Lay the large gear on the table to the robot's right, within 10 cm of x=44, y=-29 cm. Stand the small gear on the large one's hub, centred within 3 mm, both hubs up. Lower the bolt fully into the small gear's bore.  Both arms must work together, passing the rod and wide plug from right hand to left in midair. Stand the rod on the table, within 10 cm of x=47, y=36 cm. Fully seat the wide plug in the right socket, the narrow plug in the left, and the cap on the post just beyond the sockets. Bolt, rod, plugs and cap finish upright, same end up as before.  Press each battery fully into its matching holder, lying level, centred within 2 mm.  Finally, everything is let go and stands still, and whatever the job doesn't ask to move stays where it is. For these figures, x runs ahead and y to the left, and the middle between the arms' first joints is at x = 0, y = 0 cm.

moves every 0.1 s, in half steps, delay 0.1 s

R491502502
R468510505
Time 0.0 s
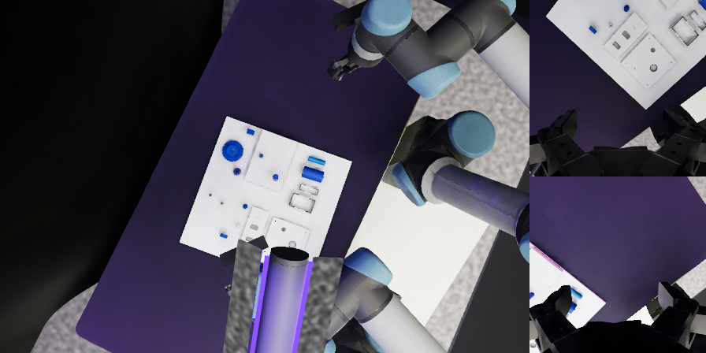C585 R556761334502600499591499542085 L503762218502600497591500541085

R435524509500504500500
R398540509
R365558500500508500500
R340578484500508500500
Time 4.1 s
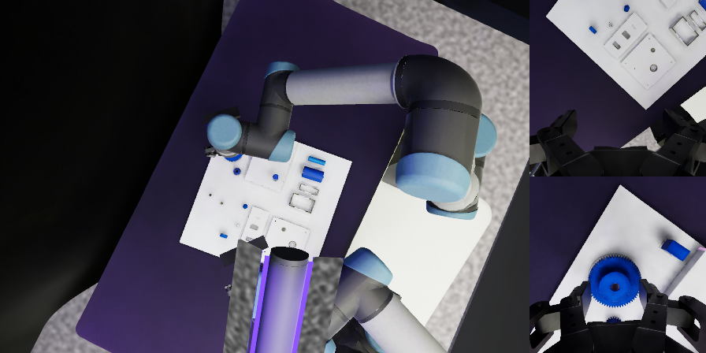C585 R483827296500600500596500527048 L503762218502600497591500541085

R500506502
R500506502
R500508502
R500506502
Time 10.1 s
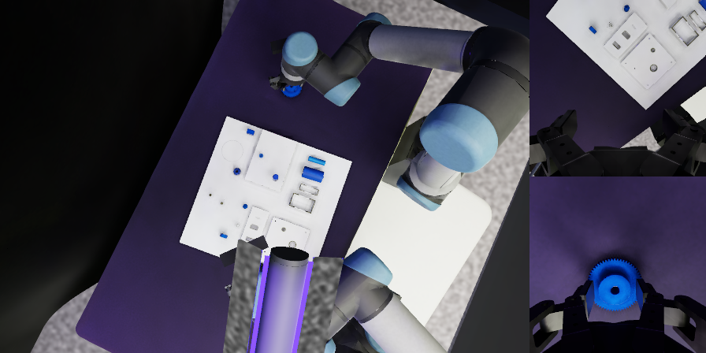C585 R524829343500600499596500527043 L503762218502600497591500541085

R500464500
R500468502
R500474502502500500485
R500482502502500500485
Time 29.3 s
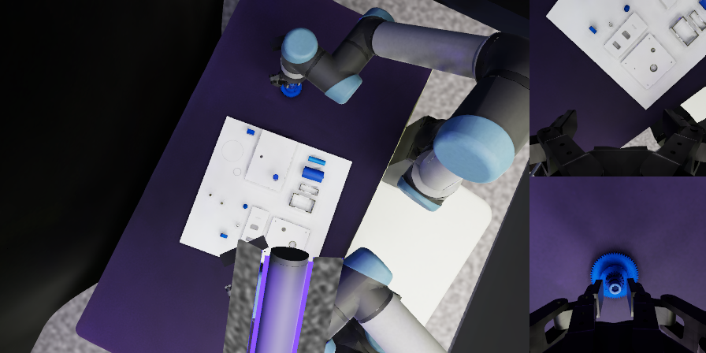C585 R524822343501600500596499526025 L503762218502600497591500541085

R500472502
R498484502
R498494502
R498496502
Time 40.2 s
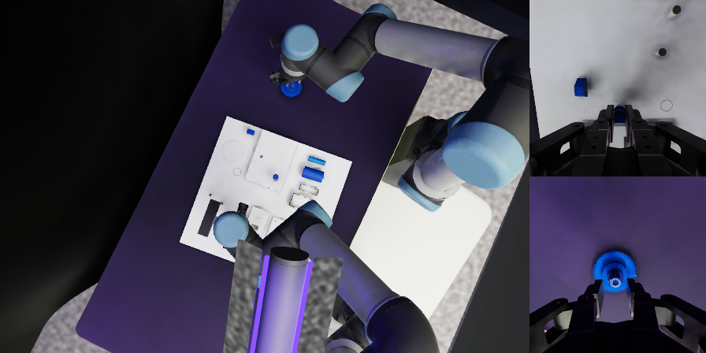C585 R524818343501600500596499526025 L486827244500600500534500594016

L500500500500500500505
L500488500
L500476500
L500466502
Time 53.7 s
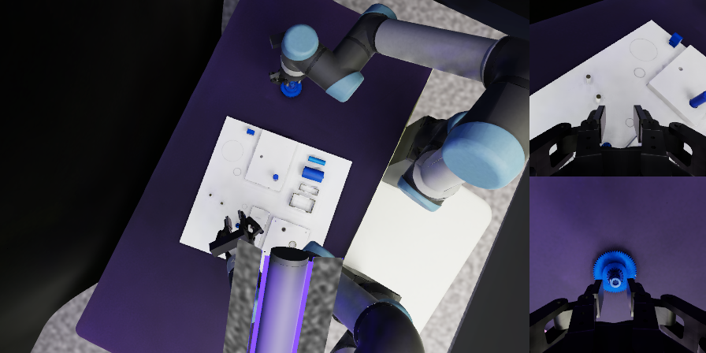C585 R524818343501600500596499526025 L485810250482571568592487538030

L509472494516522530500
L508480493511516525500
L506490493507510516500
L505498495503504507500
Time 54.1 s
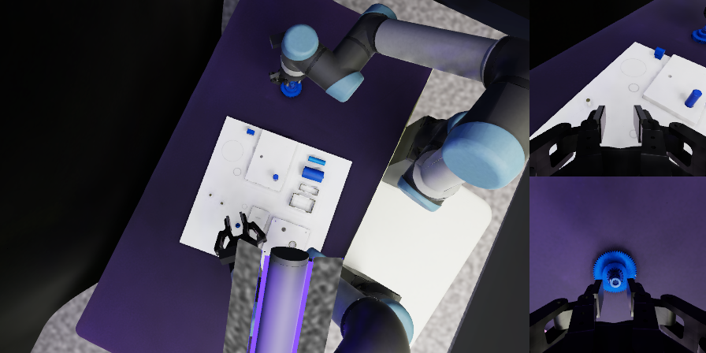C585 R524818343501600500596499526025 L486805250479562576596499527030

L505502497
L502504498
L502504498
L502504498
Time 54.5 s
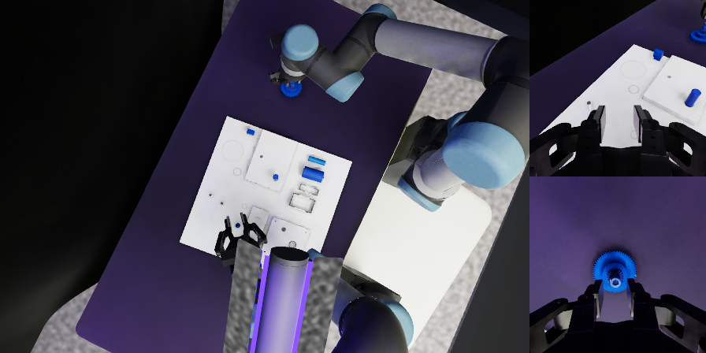C585 R524818343501600500596499526025 L486805249479561577596501526030

L502504498
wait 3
R493500484
R472498439
R450496377
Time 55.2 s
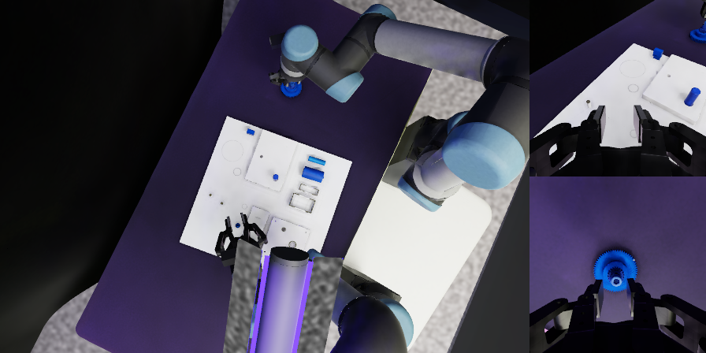C585 R523818340501600500596499526025 L486805249479561576596500526030

R437494317
R443492277
R459492262
R483492273500500502500
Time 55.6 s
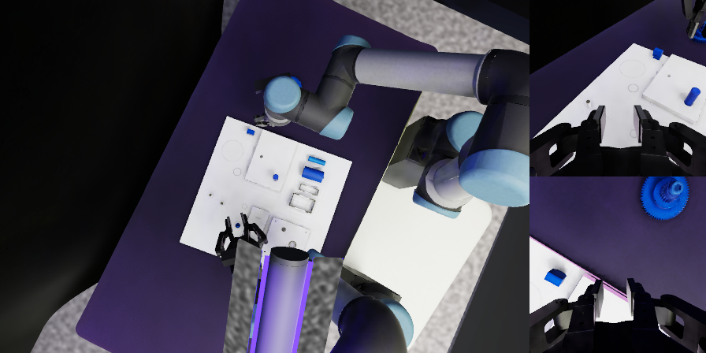C585 R513816304501600500596499527025 L486805249479561576596500526030

R499496312
R506496375
R504498444
R501500486
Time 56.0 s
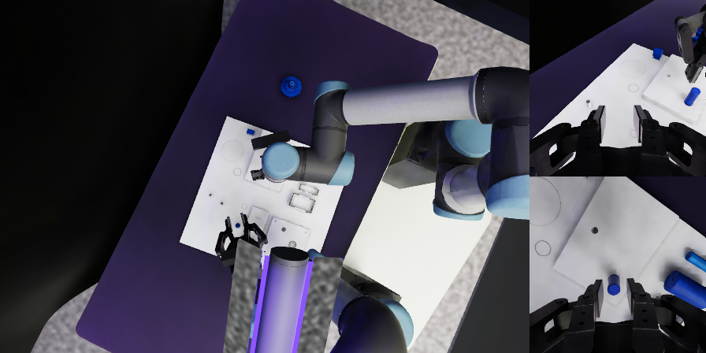C585 R513816279500600500596500527025 L486805249479561576596500526030

hold
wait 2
R498516502
R498542502
R500554502
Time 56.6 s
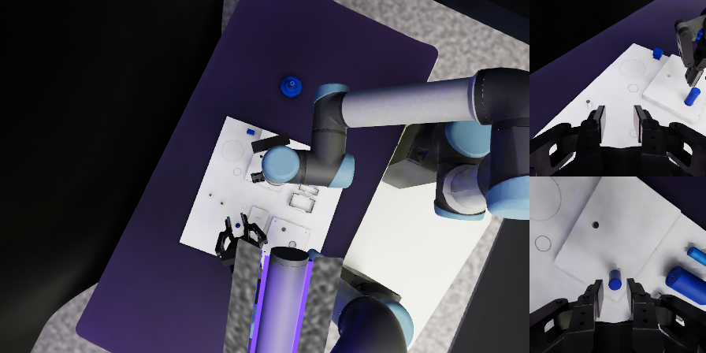C585 R513817278500600500596500527025 L486805249479561576596500526030

R502538502
R502514502
hold
hold
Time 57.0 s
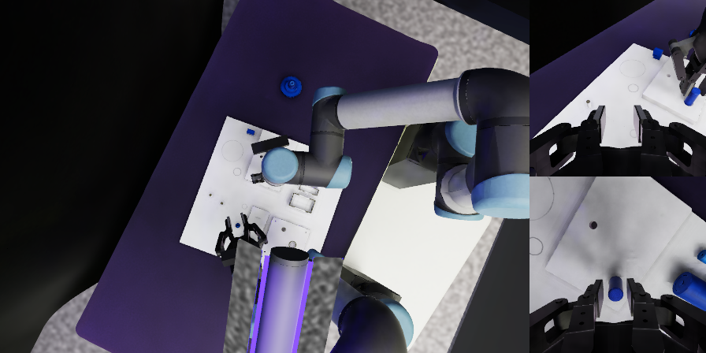C585 R513822278500600500596500527025 L486805249479561576596500526030

hold
R500502500500502500475
R500502500500502500475
R500500500500500500475
R502496500500500500485
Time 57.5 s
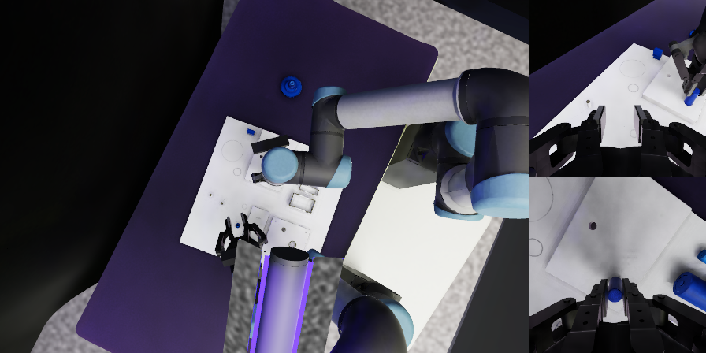C585 R513822278500600500597500526015 L486805249479561576596500526030

R502498500500500500485
R502496500500500500485
R500486500
R500474500
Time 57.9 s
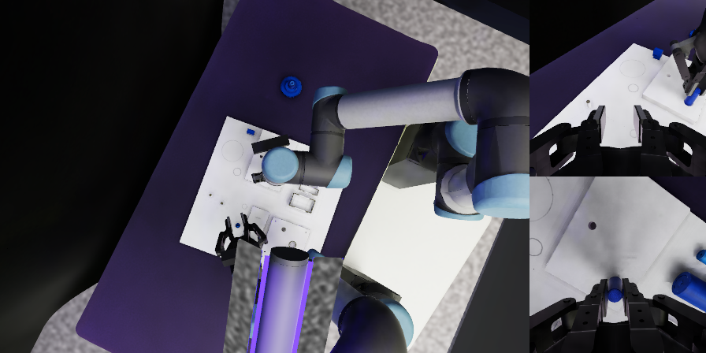C585 R513822278500600500596500526015 L486805249479561576596500526030

R500464500
R500464500
R498472500
R498484500
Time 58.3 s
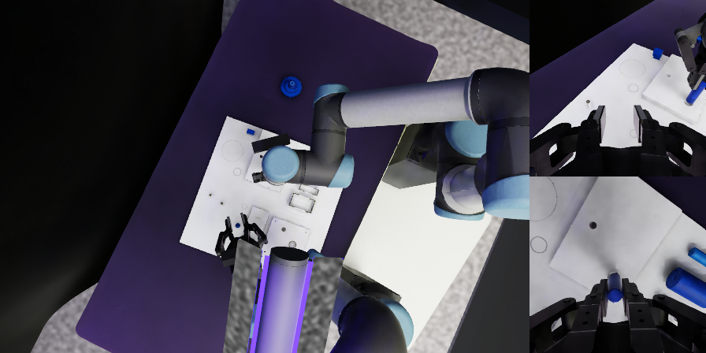C585 R513817278500600500596500526015 L486805249479561576596500526030

R498492500
R498494500
R498494500
R498496500
R498496500
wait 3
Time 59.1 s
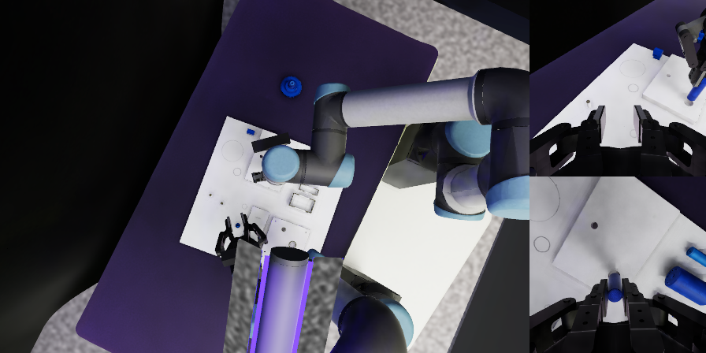C585 R513816278500600500597500526015 L486805249479561576596500526030

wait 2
R485494493
R450480475
R406466449498500500490
R377456425
R374456412
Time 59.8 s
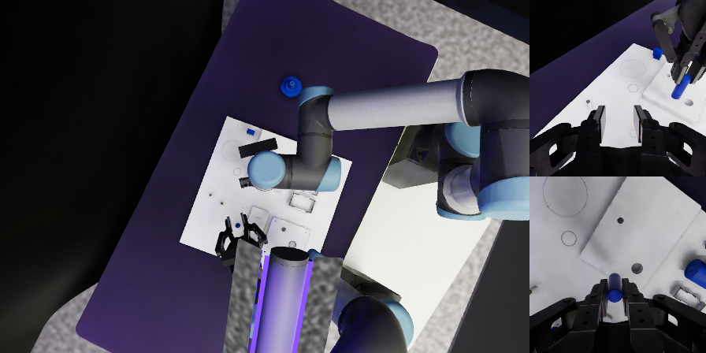C585 R499810271500600500597501526015 L486805249479561576596500526030

R392462414498500498490
R430476436
R468492467
R494502491
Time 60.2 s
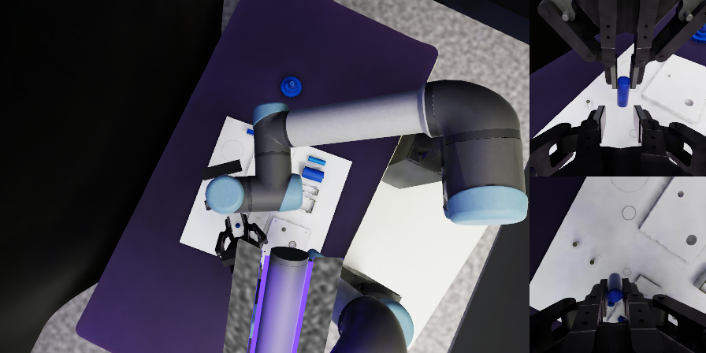C585 R484804259500600499597500526015 L486805249479561576596500526030

R502506498
R502506498
R502506498
R500506500
R500504500
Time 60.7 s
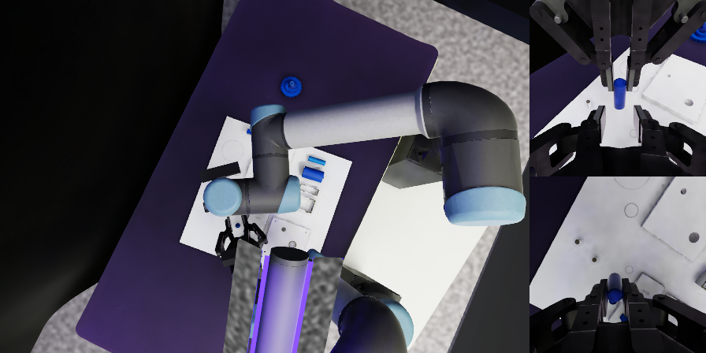C585 R484805259500600499597500526015 L486805249479561576596500526030

hold
hold
hold
L494512517
L486536546502500500500
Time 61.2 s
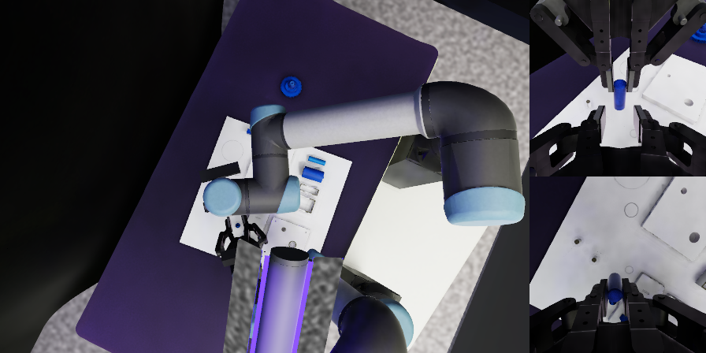C585 R484805259501600499597500526015 L486806249479561576596500526030

L485548560503502503500
L491534541
L497510514
hold
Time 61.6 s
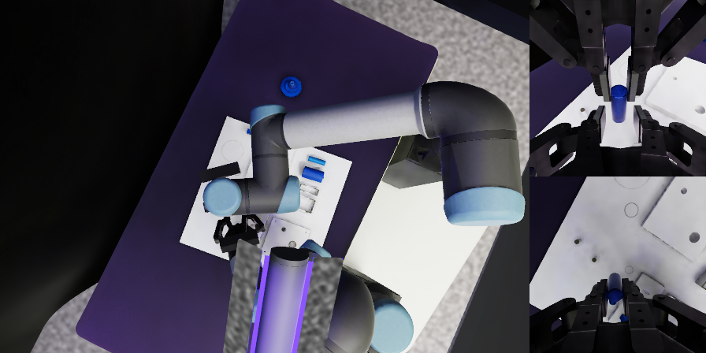C585 R484805259501600499597500526015 L485812257479560577597501525030

hold
L499498504
L499496504
L500498502
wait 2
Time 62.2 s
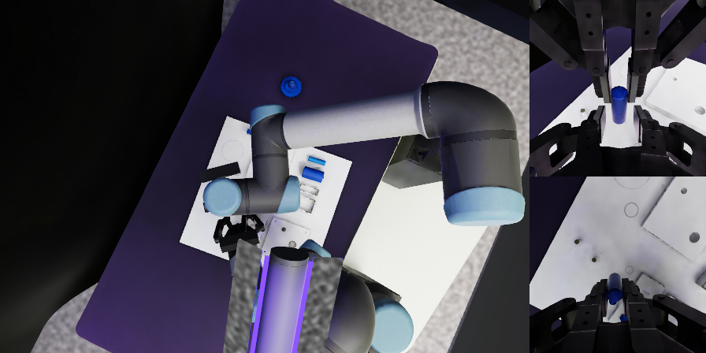C585 R484805259501600499597500526015 L484812257479560578597501525030

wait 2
L500500500500500500470
L500498500500500500470
L500500500500500500472
L500500500500500500486
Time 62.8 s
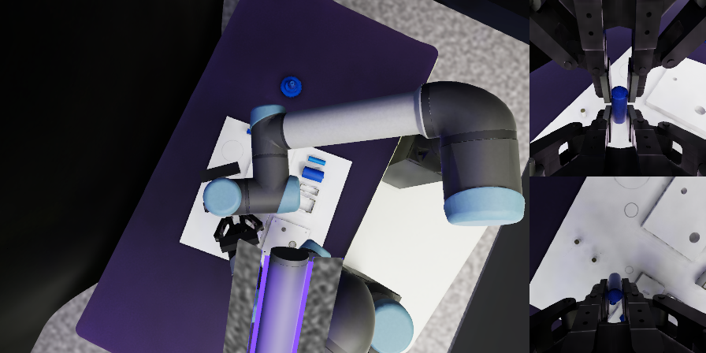C585 R484805259501600499597500526015 L485812257479560577597501525015

L500500500500500500485
L500498500500500500485
hold
hold
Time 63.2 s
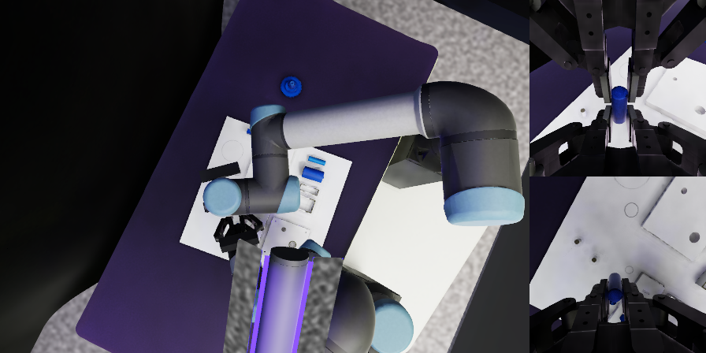C585 R484805259501600499597500526015 L484812257479560577597501525015

hold
hold
R500500500500500500514
R500498500500500500513
R502498500500500500513
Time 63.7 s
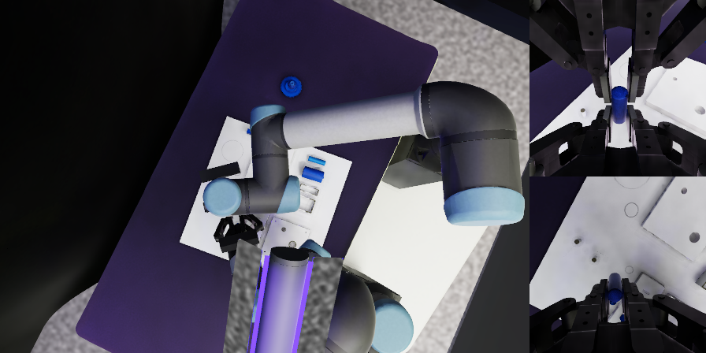C585 R484805259501600499597500526018 L484812257479560577597501525015

R502498500500500500507
R500486500
R498474500
R498464500
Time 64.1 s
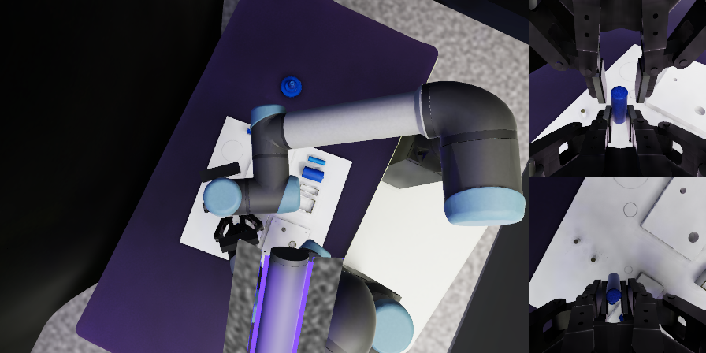C585 R484804259501600499597499526028 L484812257479560578597501525015

R500462500
R500460500
R498468500
R498480500
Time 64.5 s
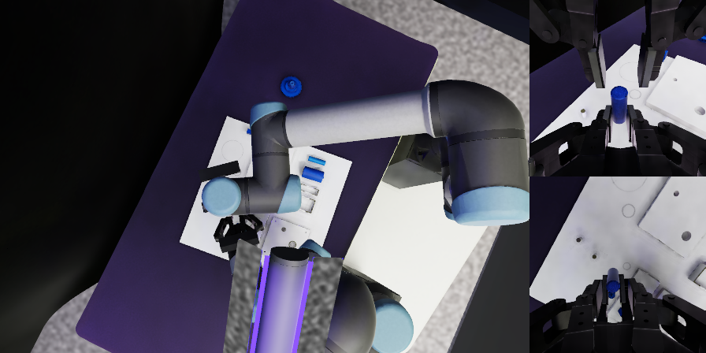C585 R485798259501600499597499526028 L484812257479560578597501525015

R498492502
R498494500
R498494500
R498494500
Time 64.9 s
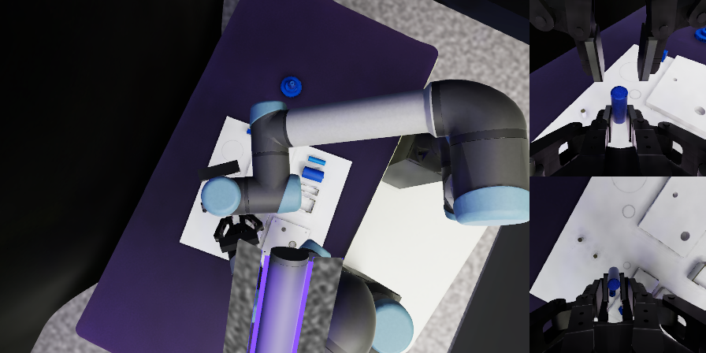C585 R484797259501600499597499526028 L484812257479560578597501525015

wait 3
L495506493
L482516470494500499490
L465532433490500500490
L452544398488502499490
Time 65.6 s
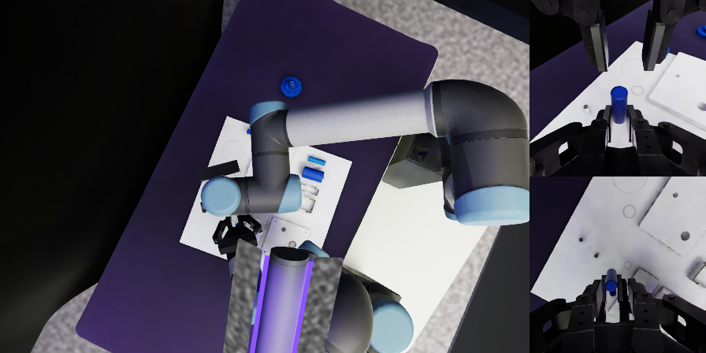C585 R484797259501600499597500526028 L482814252479562576597501525015

L450552371490502498490
L454552353493502496490
L462548343495502497490
L473542341500500498490
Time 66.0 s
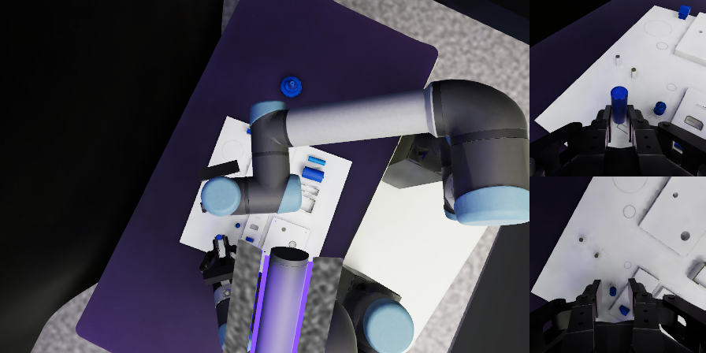C585 R484797259501600499597500526028 L474822231481566573597502524015

L483532351504500499490
L491524369508498500490
L497516399506498499490
L500510434506496499490
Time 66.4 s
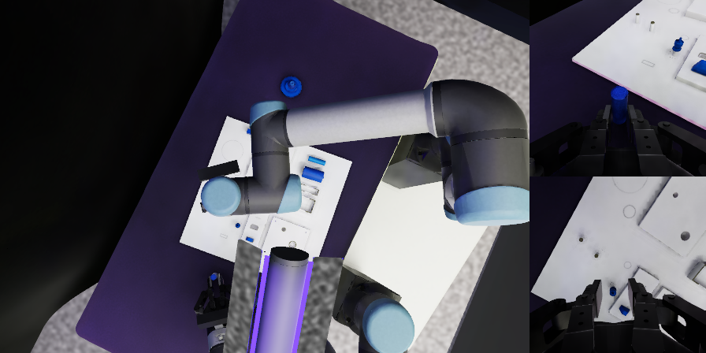C585 R484797259501600499597500526028 L471827206481564575597501524015

L500506469
L500504492
hold
hold
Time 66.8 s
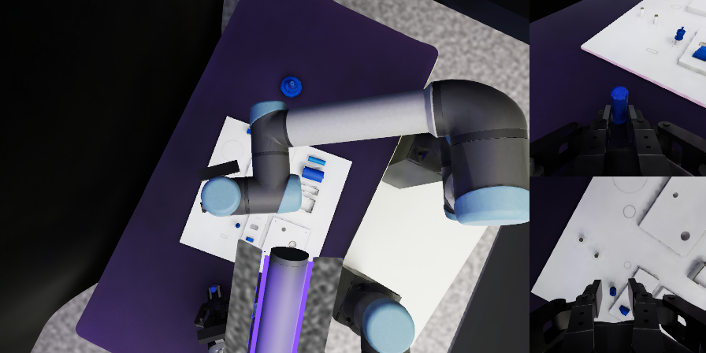C585 R484797259501600499597500526028 L471828200480562576597500526015

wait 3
L500504500
L500506500
L500508500
L500506500
L500506500
L500504500
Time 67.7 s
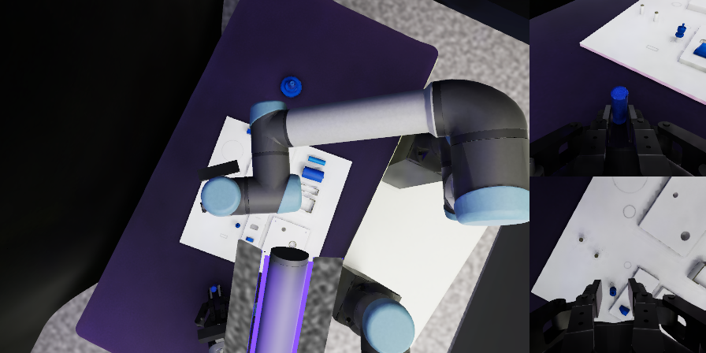C585 R484797259501600499597500526028 L471829200480562576597500526015

L500504500
L498504500
L498506500
L498504500
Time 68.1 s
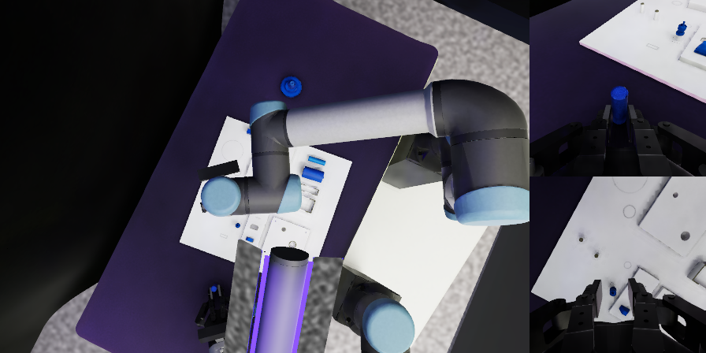C585 R484797259501600499597500526028 L471830200480562576597499526015

hold
hold
hold
hold
L500500500500500500515
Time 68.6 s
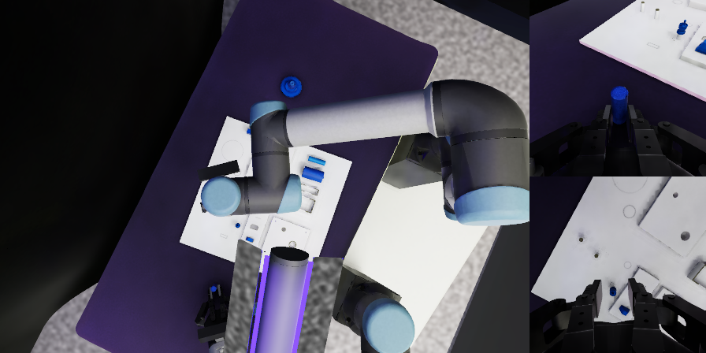C585 R484797259501600499597500526028 L471830200480562576597500526015

L500500500500500500515
L500498500500500500515
L500498500500500500508
L500486500
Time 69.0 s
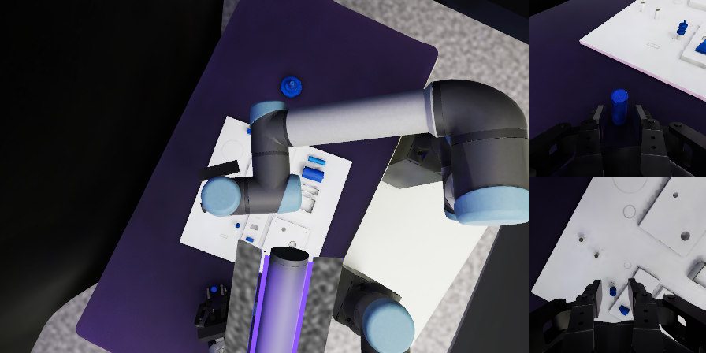C585 R484797259501600499597500526028 L471830200480562576597500526030

L500476500
L500466500
L502466500
L502468500
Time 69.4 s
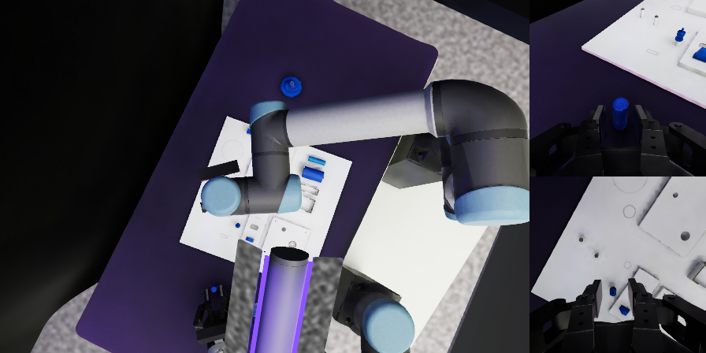C585 R484797259501600499597500526028 L471826200480562576597500526030

L502468500
L502468500
L502464500
L502464500
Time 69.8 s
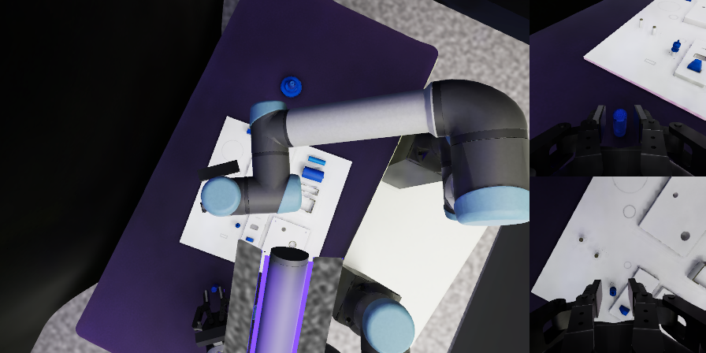C585 R484797259501600499597500526028 L471821200480562576597500526030

L502466500
L500480500
L500490500
hold
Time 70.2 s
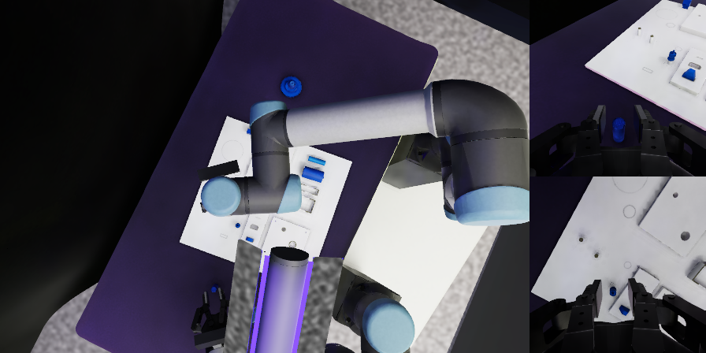C585 R484797259501600499597500526028 L471816200480562576597500526030

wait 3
R499502504500498498500
R498508512499494496500
R495514523499488494500
R494524538500482490500
R492530549499474485500
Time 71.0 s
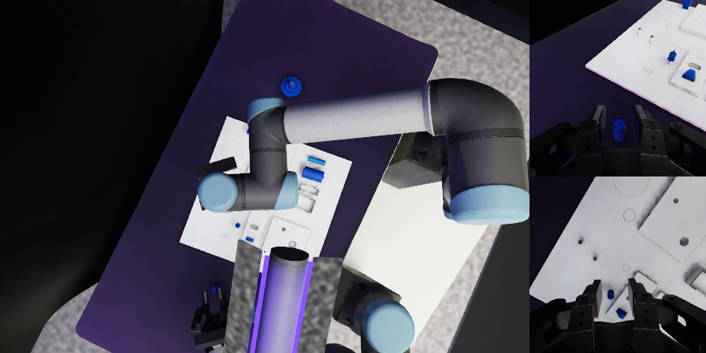C585 R484798262504600499595497532028 L471816200480562576597500526030

R491536560498470481500
R492540568494466478500
R494544576492462478500
R497546583489458477500
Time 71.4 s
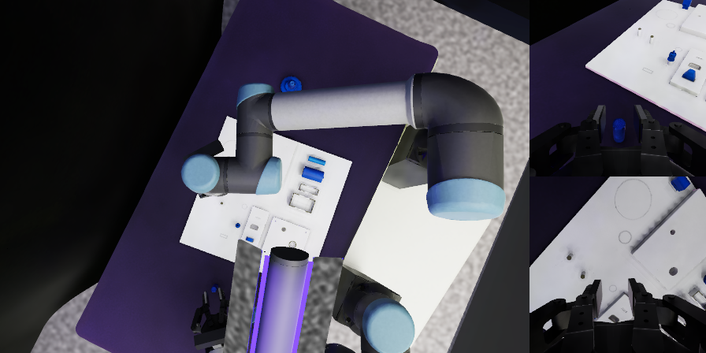C585 R482803272514599498587488548028 L471816200480562576597500526030

R501546584487458477500
R502546586483458476500
R506546585481458475500
R508546586478458477500
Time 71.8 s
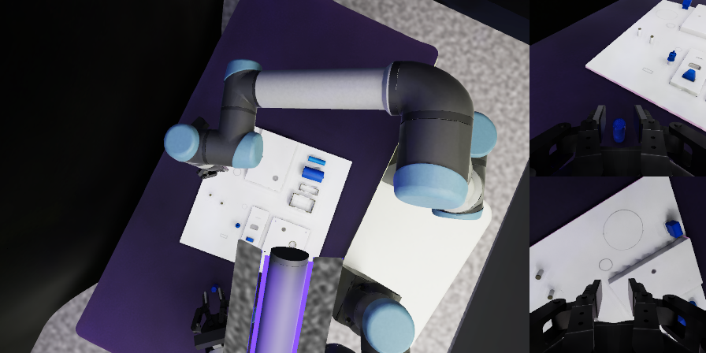C585 R482811288531595495566483573028 L471816200480562576597500526030

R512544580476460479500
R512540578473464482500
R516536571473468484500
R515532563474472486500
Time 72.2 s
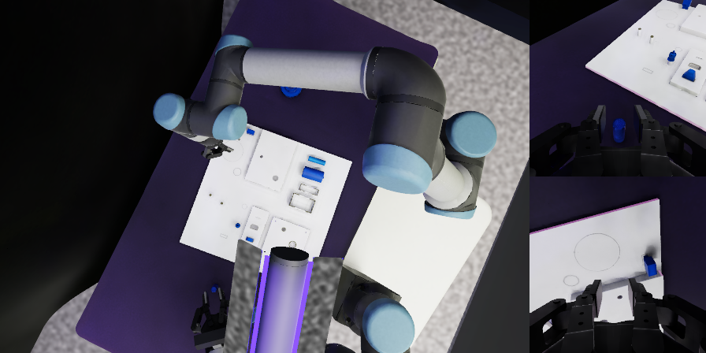C585 R484817301542590490548488587028 L471816200480562576597500526030

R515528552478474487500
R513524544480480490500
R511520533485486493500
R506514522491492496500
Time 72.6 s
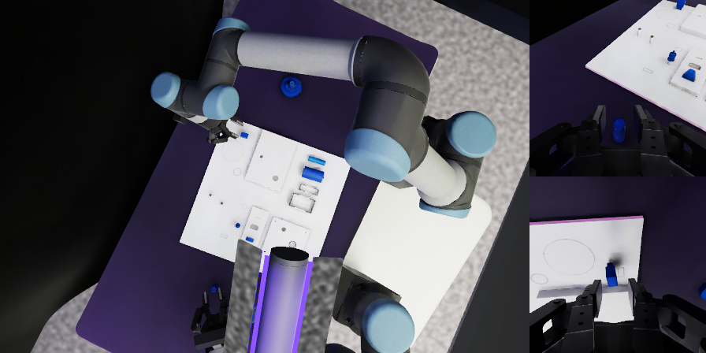C585 R487821311551585484533498594028 L471816200480562576597500526030

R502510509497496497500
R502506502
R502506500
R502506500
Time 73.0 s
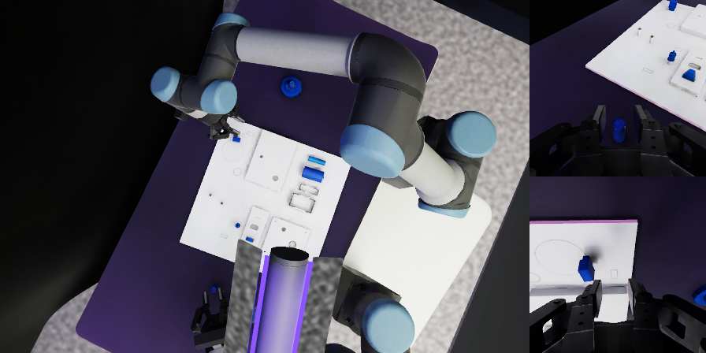C585 R487822312551584484532499595028 L471816200480562576597500526030

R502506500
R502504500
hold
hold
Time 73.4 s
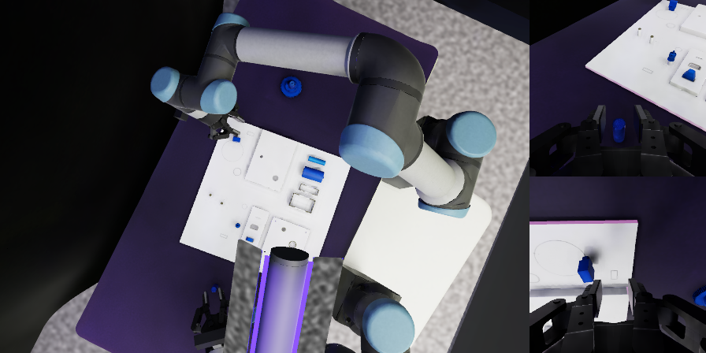C585 R487822312552584483532499595028 L471816200480562576597500526030

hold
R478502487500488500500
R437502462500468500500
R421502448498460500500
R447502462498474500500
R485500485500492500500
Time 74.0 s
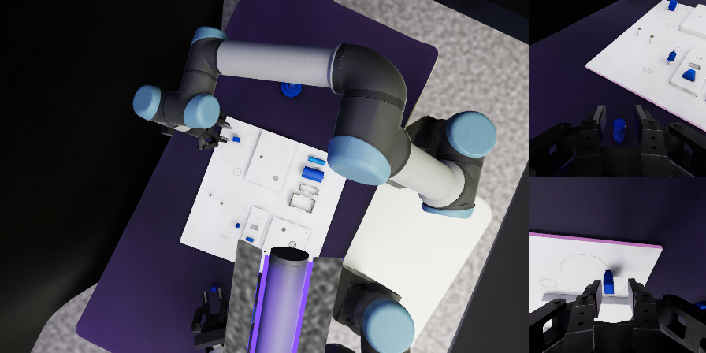C585 R477823305554584492514500599028 L471816200480562576597500526030

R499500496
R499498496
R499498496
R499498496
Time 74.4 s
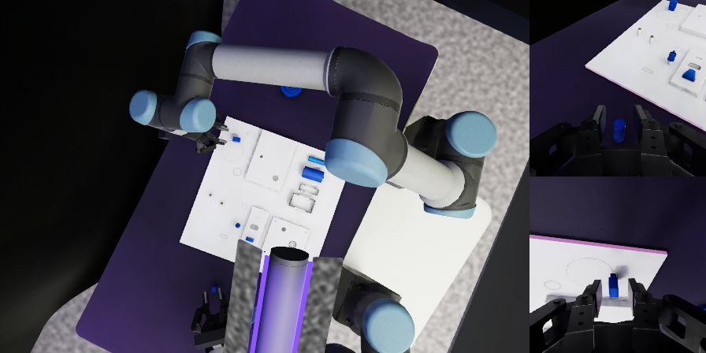C585 R477823305554584493514499599028 L471816200480562576597500526030

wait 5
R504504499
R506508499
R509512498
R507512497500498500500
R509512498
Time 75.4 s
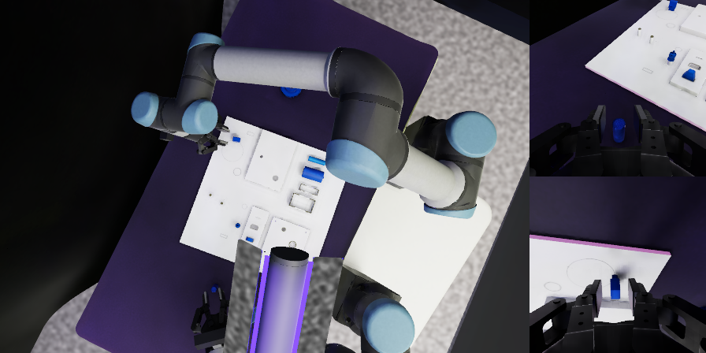C585 R478825304554584493514499599028 L471816200480562576597500526030

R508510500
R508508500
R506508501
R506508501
